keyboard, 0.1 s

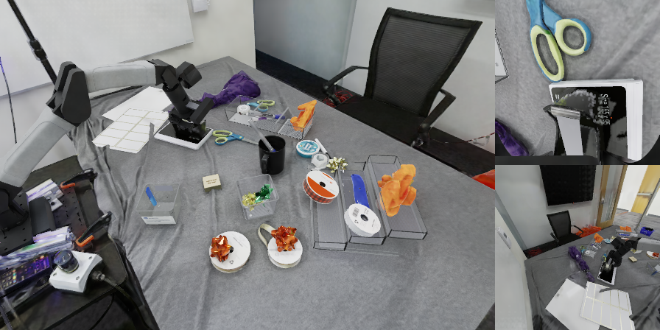R -257 555 867, 18 94 28, -53 34 -78, 56. Camera 623, -4 67 74, 100 6 0

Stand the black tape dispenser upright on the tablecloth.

> r2 x41
